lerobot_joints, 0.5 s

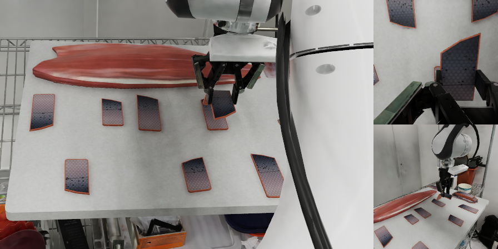R joints 2 40 -9 -97 6 136 -10, 665 -71 130, -3 -2 -100, 0 100 -2, 47. Camera -126 180 744, 74 -18 -64, -13 -98 13
{"j1.pos": 2.4, "j2.pos": 40.2, "j3.pos": -9.2, "j4.pos": -97.5, "j5.pos": 6.0, "j6.pos": 136.0, "j7.pos": -9.7, "grip.pos": 53}

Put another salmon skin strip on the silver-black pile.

{"j1.pos": -4.5, "j2.pos": 39.7, "j3.pos": -9.1, "j4.pos": -97.0, "j5.pos": 7.7, "j6.pos": 136.2, "j7.pos": -17.6, "grip.pos": 7}
